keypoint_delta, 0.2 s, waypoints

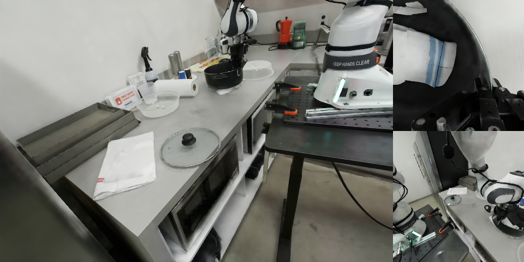R 181 374 1128, -1 100 -1, 62 -1 -79, 4. Camera 472, -10 54 84, 98 18 0

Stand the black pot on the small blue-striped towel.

R499503501506500497501500504
